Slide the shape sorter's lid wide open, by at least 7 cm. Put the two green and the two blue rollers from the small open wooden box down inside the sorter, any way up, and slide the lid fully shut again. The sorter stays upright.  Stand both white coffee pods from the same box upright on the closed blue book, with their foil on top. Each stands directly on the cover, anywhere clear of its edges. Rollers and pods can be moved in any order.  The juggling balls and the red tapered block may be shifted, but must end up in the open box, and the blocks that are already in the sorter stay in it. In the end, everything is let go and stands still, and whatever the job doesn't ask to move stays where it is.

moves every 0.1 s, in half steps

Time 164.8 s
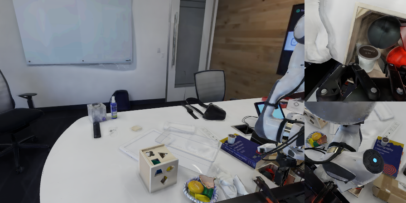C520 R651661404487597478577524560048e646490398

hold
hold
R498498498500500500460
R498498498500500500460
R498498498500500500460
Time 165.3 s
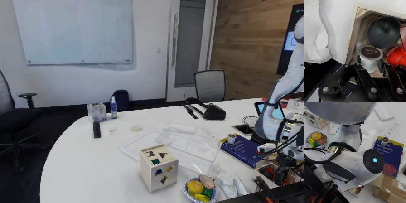C520 R651661404487597479577524560039e646490398

R498498498500500500461
R498498498500500500461
R498498498500500500461
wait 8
R500478500
R502460502
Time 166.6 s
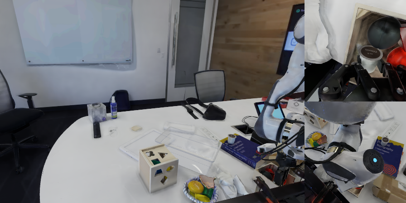C520 R651661404487597479577524560039e645489397

R504432504
R506408504
R507392507
R505384506
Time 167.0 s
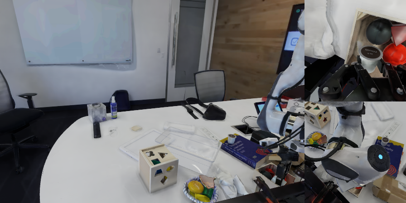C520 R652652406486597479576524560039e643482392

R501386516502498500490
R498392526506496504490
R496408542515492513490
R497424556520488520490
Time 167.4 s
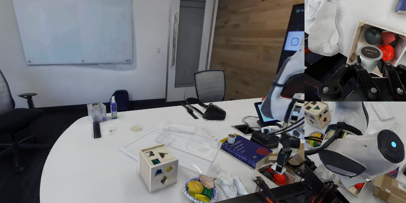C520 R651639412482597483573524564039e642471383

R498438566524484524490
R498448574528484526490
R497460588528484528490
R494468596530484529490
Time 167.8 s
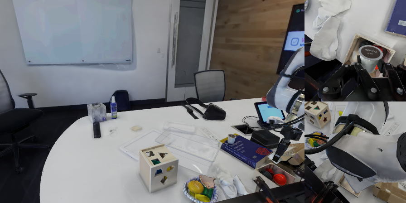C520 R650632422470595494564524573039e647468378

R494478600530482529490
R493486602530482529490
R495498602530482529490
R495510602528482528490
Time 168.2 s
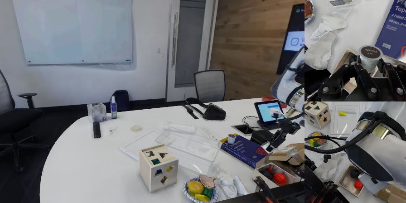C520 R649627435457590506553520582039e653469378

R495518602528482530490
R497524604526482530490
R497526606526482528490e549570556
R497526606528482528490e549576556
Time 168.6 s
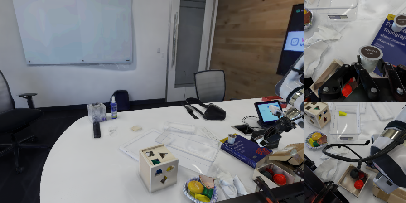C520 R647627449443581514542514590039e660475383

R497532604528482528490
R497538602528482530490
R500550592526484528490
R501558578522488526490
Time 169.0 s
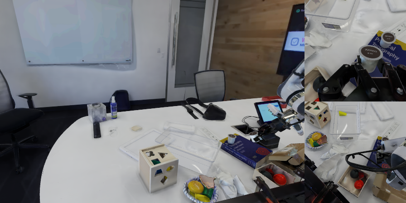C520 R646629462431570519531506595039e667485388

R503562564518490522490
R502552544511494513490
R501546536507494511490
R502540528505496508490
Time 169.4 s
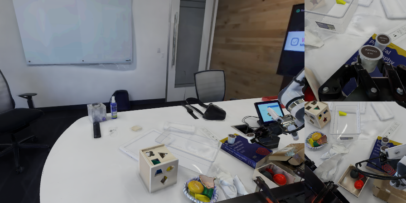C520 R646635468425563521527500596039e673495392

R502536524505496508490
R502536520503496506490
R505536516501496506490
R505536514501496506490
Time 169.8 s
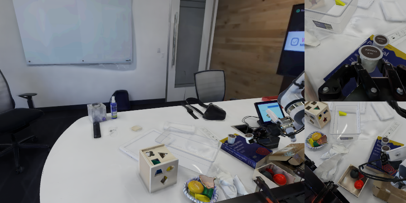C520 R645638471423559522525498597039e674500394

R503536512501496506490
R503534510501496506490
R503530506
R506526502
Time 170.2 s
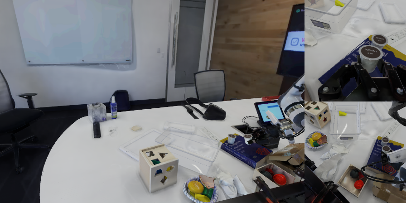C520 R645640473421557522524496597039e676503395

R506522501
R504518498
R504516496
R502512494
